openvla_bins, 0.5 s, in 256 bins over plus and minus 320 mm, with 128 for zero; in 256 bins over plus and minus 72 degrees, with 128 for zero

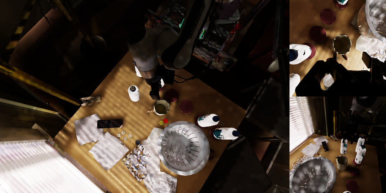R 72 -18 773, 29 52 80, -17 85 -50, 64. Camera 1009, -1 -23 -97

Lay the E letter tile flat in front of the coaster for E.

89 118 127 143 93 103 117
